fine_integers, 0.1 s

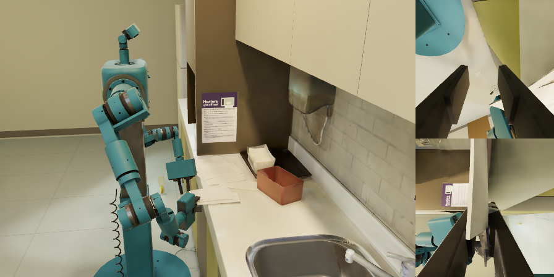R 298 -206 6, 53 85 0, 0 0 -100, 10. L 251 -93 -6, 11 -38 -92, 91 -34 25, 30. Camera 125 -1769 884, 13 93 -34, 99 -14 0
29790,-20601,614,-15256,4356,-4337,978,25083,-9268,-594,22922,15187,-1619,3003

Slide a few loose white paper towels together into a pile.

29791,-20602,616,-15237,4357,-4356,840,23906,-9232,-555,23605,14716,-2235,2862
